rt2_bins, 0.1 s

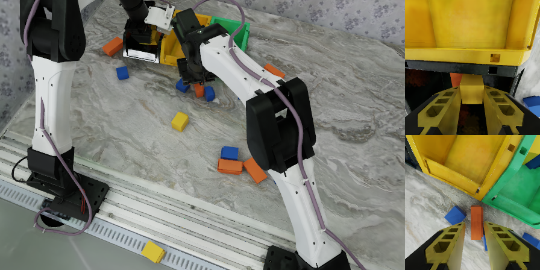R 393 106 54, 32 20 -92, 53 -85 0, 30. L 495 298 56, 17 -12 -98, -98 -12 -16, 31. Camera -73 -84 704, 41 15 -90, 34 -94 0

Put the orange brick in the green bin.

0 128 128 127 128 128 128 173 128 128 127 128 128 128 202
